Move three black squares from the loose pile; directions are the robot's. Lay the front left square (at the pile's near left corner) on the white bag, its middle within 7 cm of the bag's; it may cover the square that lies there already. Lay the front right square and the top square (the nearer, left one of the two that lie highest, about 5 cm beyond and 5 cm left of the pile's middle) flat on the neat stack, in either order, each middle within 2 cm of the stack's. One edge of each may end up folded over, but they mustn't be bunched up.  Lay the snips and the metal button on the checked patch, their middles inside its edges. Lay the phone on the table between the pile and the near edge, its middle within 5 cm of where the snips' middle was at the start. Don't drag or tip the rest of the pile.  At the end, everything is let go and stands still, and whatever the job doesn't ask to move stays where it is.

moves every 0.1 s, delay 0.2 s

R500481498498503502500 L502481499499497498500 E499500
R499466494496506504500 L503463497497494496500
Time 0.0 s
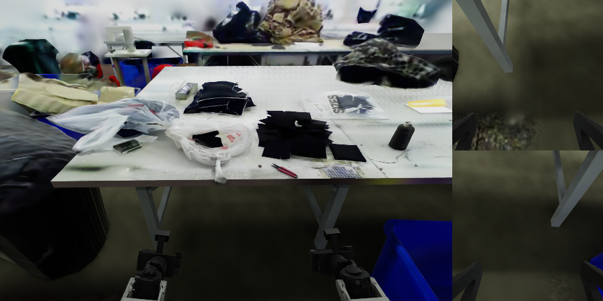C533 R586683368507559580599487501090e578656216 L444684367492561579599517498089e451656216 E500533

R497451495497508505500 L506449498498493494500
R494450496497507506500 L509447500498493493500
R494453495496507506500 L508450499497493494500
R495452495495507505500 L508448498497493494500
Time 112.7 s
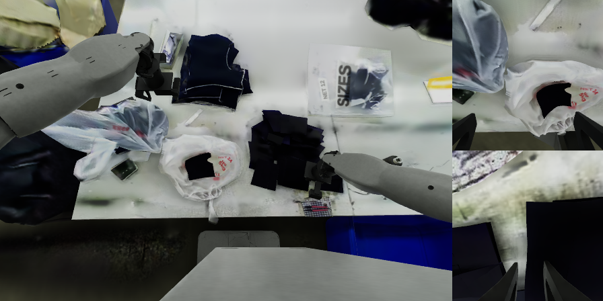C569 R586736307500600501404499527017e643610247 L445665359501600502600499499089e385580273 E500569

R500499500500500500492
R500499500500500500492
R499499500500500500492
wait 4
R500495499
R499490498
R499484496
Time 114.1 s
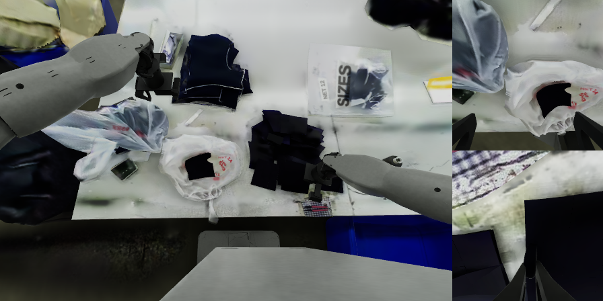C569 R585731304500600500404500526009e646607246 L445665359501600502600499499089e385580273 E500569

R511465505
R520476505500497500492
R525485506500494500492
R525491507501493499492
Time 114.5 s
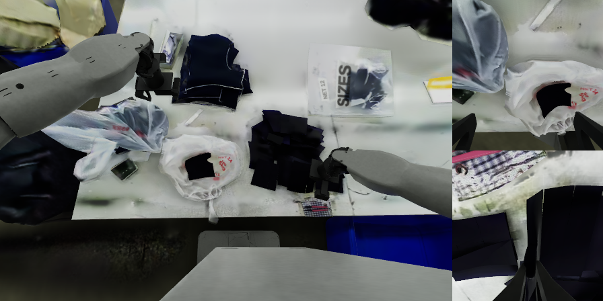C569 R586719304499600501403499526009e651601244 L445665359501600502600499499089e385580273 E500569

R516494505501496499492
R513497502500498499492
R512498502500498500492
R512498503500497500492
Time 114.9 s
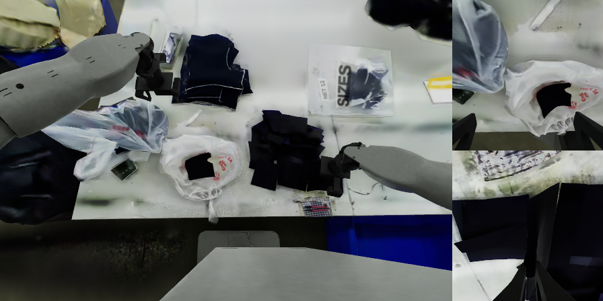C569 R594716307500600502402499520009e655596243 L445665359501600502600499499089e385580273 E500569

R512498504
R513498504500498499492
R511498503
R510498502500498500492
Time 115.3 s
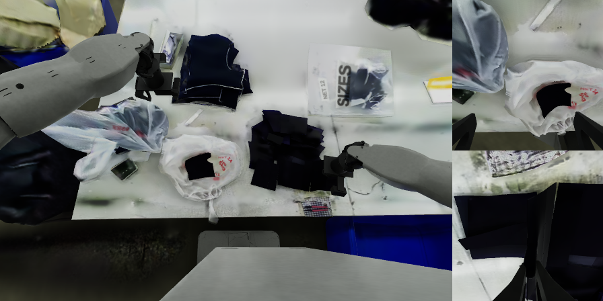C569 R596716307499600501401499516009e656595243 L445665359501600502600499499089e385580273 E500569

R510499502
R508499502
R505498501
R502498501
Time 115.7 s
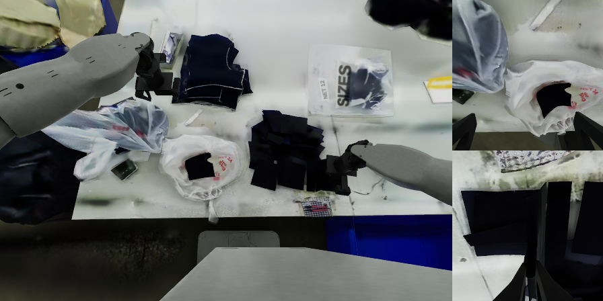C569 R599716308499600501401499514009e656594243 L445665359501600502600499499089e385580273 E500569

R502499500
R502499500
R502499500
R501498500
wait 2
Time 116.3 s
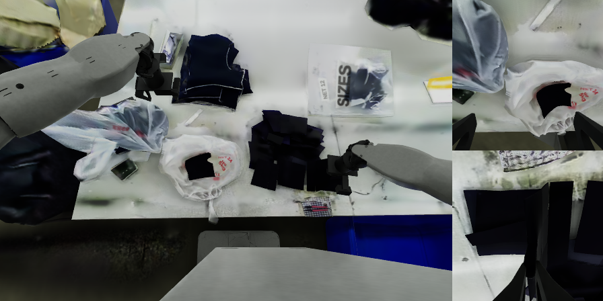C569 R600716308499600501401499514009e656594242 L445665359501600502600499499089e385580273 E500569

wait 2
R510501497500498500492
R520503494
R527506492
R530508493500499498492
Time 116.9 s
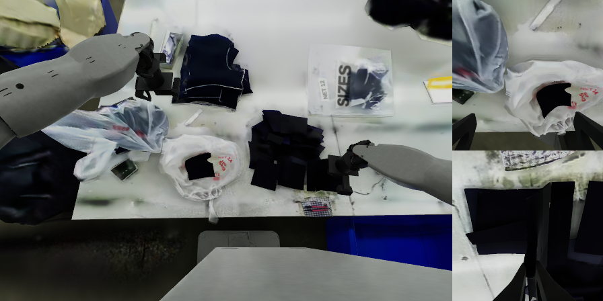C569 R601716308498600501401498512009e657593242 L445665359501600502600499499089e385580273 E500569

R525512494
R522516493
R520519494
R516520495
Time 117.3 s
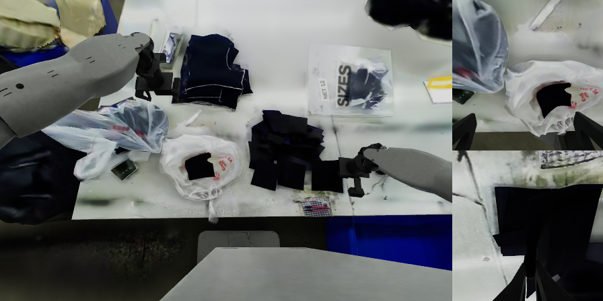C569 R612719307500600503401499511009e659591240 L445665359501600502600499499089e385580273 E500569

R507513496
R503512497
R504513498
R504514498
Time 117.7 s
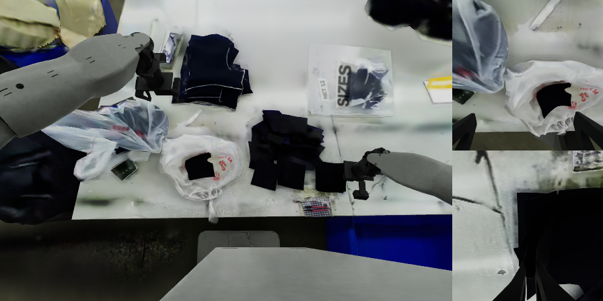C569 R619725306500600502401500511009e658593240 L445665359501600502600499499089e385580273 E500569

R502509496
R501507497
R501507498
R502508498
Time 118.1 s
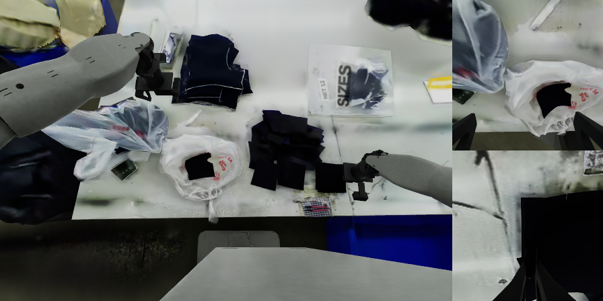C569 R620729305500600502401500511009e657595240 L445665359501600502600499499089e385580273 E500569

R500509497
R500509497
R500507498
R499504498
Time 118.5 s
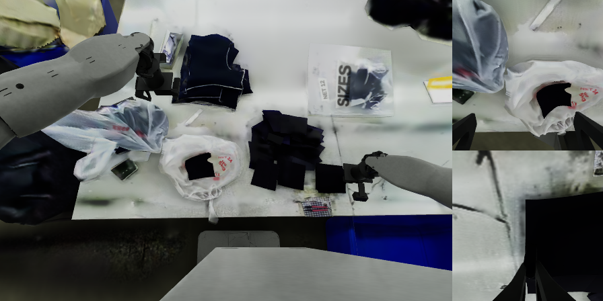C569 R621731305500600501401500511009e656596240 L445665359501600502600499499089e385580273 E500569

R499502498
R499501498
R499501498
hold
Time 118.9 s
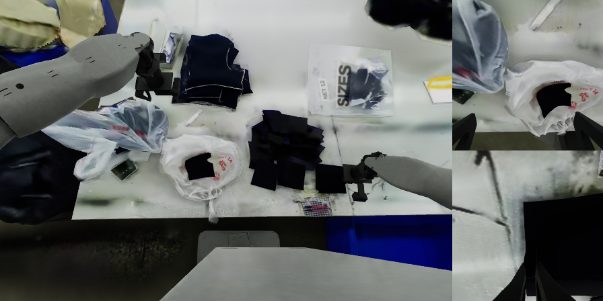C569 R621733305500600501401500511009e656597241 L445665359501600502600499499089e385580273 E500569

hold
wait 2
R500499500500501500514
R500499500500501500514
R500499500500500500512
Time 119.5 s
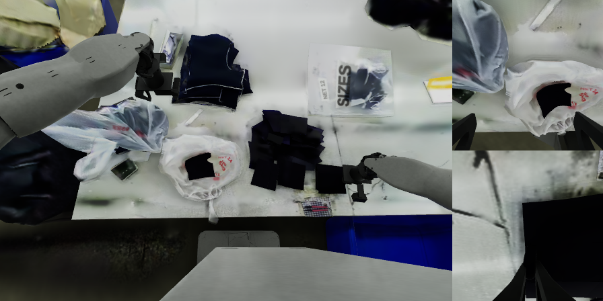C569 R621733305500600501401500511009e655597241 L445665359501600502600499499089e385580273 E500569

hold
hold
hold
hold
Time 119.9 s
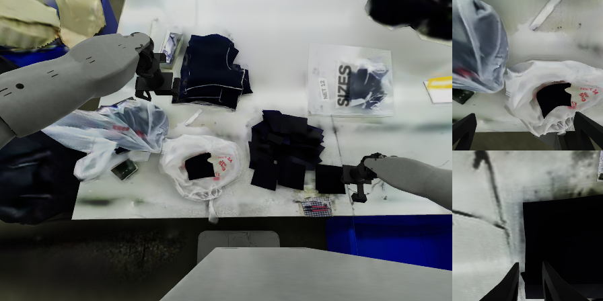C569 R621733304500600501401500511021e655597240 L445665359501600502600499499089e385580273 E500569

hold
hold
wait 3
R499484500 L505502497501506500460
R499470501 L511505494502512499460
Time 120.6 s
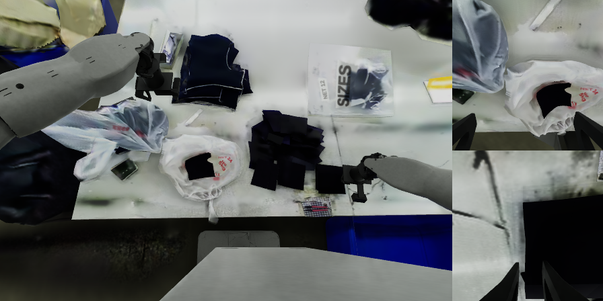C569 R621733304500600501401500511021e656596240 L445665359501600502600499499089e385580273 E500569

R499466501 L512507492502513499460
R502463507 L512509490501512499474e499488505
R497462507 L511508492501512500490e499483508
R491460505 L511503497503514500500
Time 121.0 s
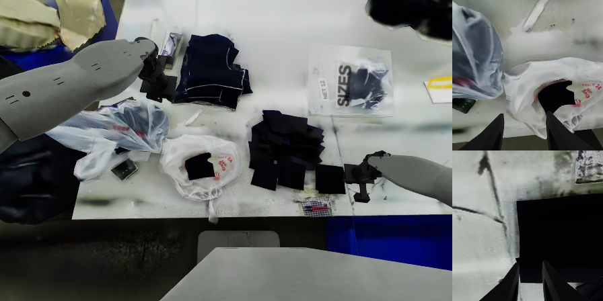C569 R620725304500600501401500511021e659592238 L448668357502600504599498485034e385581273 E500569

R494474504 L509492506504509499500
R494475506 L509494503503508499500
R492470507 L510502496502510500500
R486463507 L512506493502513500500
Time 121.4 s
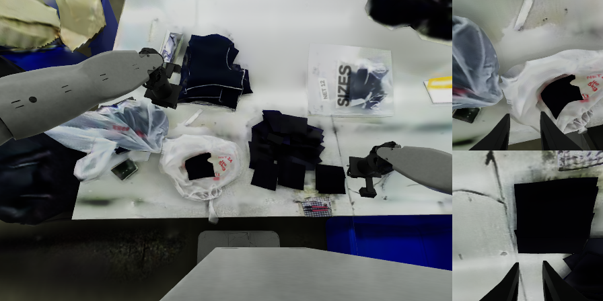C569 R618712306500600502401500511021e663586237 L451670355503600506596498471027e384576275 E500569

R492472508 L511502496501509499500
R498486506 L513502497502512499500
R501496501 L517503497504517499500
R500500497 L520507493504520499500
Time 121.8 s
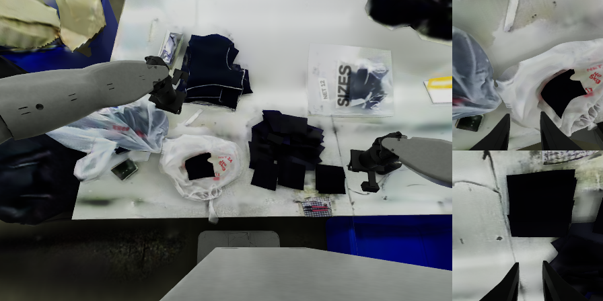C569 R614701309499600502401499511021e664582236 L454673352505600507590498457027e384574276 E500569

R500500498 L522509490503519499500
L520510490504519499500e503511497
L521508491504520498500e502513496
L520511489503519498500
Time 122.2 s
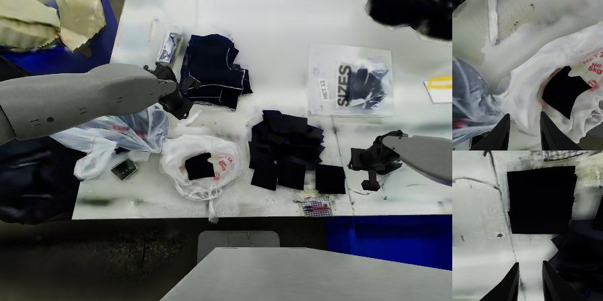C569 R614701309500600502401499511021e665582237 L461677350508599511576501435027e385574278 E500569

L517517483502519499500
L520512488503520499500e505508500
L523504494504520498500e505511499
L522507494504519499500
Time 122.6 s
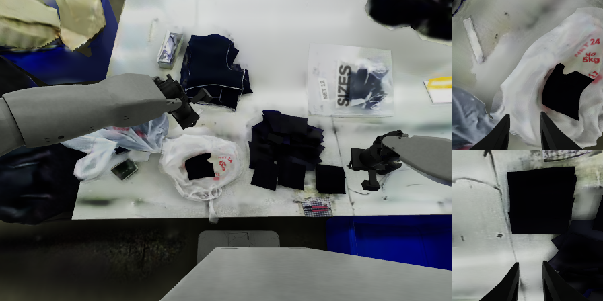C569 R614701309500600502401499511021e665582237 L467682345513598512555503417027e387577277 E500569

L520514485502520501500
L521512487502520501500e509509504
L524505494504520500500e509512502
L522507494504519500500
